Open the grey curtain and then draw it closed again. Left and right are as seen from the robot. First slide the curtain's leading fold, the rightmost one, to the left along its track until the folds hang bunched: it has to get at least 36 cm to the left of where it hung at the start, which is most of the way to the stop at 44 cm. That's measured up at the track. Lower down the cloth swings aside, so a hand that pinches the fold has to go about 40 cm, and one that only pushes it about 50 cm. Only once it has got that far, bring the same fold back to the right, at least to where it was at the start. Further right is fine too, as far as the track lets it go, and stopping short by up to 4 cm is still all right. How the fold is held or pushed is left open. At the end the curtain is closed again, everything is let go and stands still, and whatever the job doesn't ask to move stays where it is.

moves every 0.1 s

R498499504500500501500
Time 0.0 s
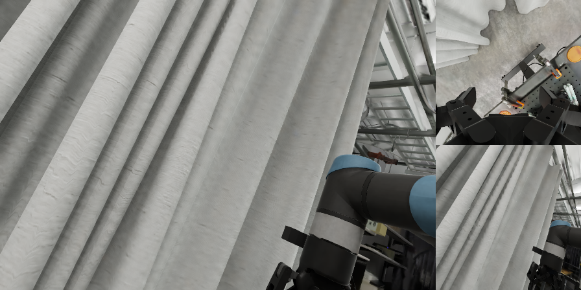C488 R548541355499600498598501519085

R494498515500500505500
R487495533501499511500
R481491556503498518500
R479484582507497525500
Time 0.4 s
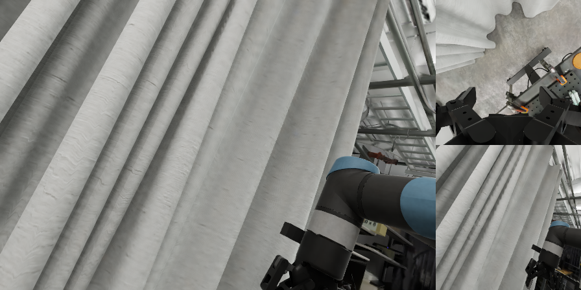C488 R545540362491600498598509520085

R482476608512495531500
R491467631519494535500
R497472608517495528500
R512463621523494528500
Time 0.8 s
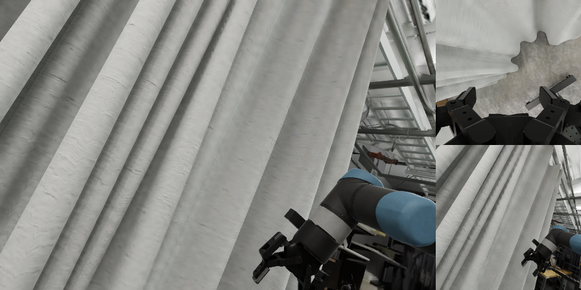C488 R541533389466593509591531526085

R531455632530493527500
R530462606525494520500
R549453618533493520500
R570445621540493517500
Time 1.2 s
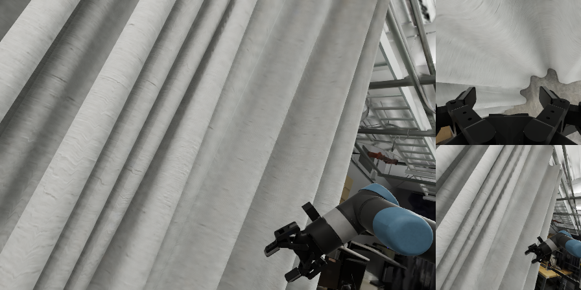C488 R548523417447581527582541539085

R561455596533495513500
R580448598539495511500
R595444592543496507500
R579455570534497505500
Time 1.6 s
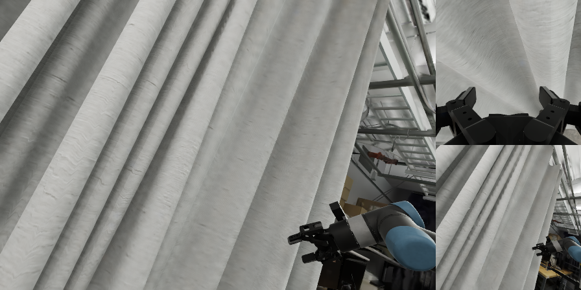C488 R566511442438563547576534555085

R591452565538497502500
R596453554538498499500
R598454546538498496500
R591459536534499495500
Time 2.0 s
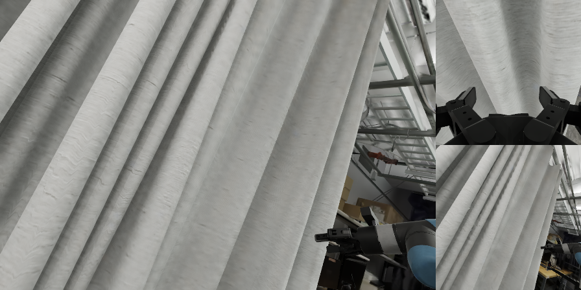C488 R588499456437545563575515565085

R572469525526499495500
R548480515517500497500
R529489508510500498500
R515495504505500499500
